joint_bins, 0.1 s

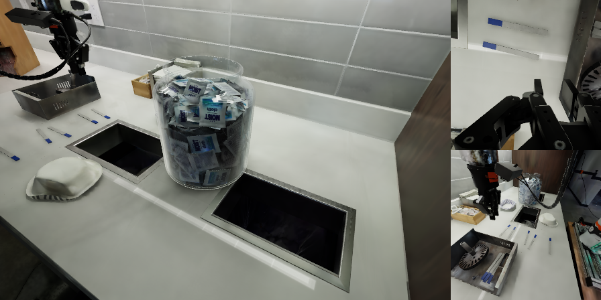R joints 18 16 8 -106 -2 123 13, 563 271 143, -1 2 -100, -22 97 2, 28. Camera 224 -541 395, 66 43 -61, 56 -83 3

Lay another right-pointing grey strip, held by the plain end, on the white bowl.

125 129 131 128 128 129 98 81
